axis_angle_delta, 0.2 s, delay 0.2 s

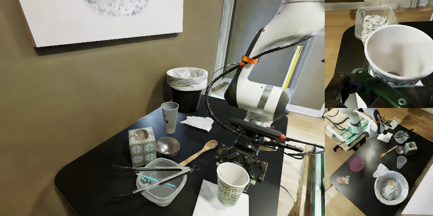R 288 214 135, -1 88 -48, 100 1 -1, 81. Camera 224 581 567, 60 -65 -47, -75 -66 -3

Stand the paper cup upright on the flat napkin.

position: -0.6 1.3 -1.0; rotation: -0.95 -0.14 -0.29 1.3; gripper: 8.1
